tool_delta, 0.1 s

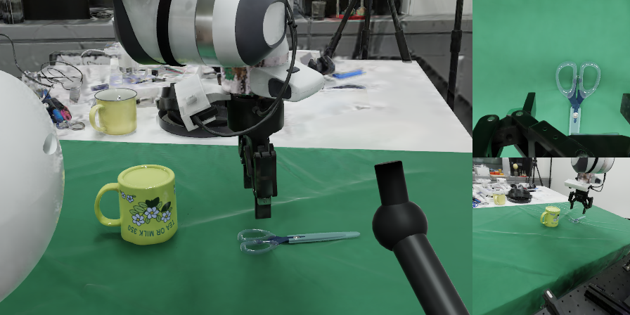R 28 389 734, 2 100 0, -16 0 99, 88. Camera 464, 0 40 92, 100 0 0

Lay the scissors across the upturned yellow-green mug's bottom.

R500510508501502498501
